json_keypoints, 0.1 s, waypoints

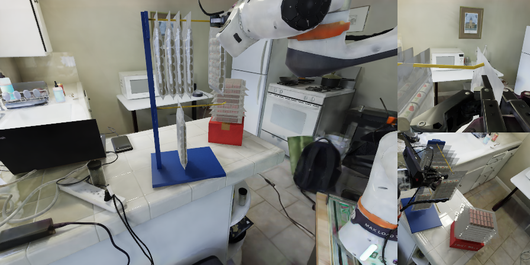R 536 50 520, 70 -71 1, -71 -70 2, 5. Camera 264 652 466, 46 -78 -42, -86 -51 0
{"arm": {"points": [451.1, 135.2, 519.4, 544.4, 58.7, 520.0, 526.7, 41.3, 520.5]}}

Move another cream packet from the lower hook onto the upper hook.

{"arm": {"points": [472.5, 151.3, 516.9, 564.1, 73.1, 516.9, 549.8, 58.9, 516.8]}}
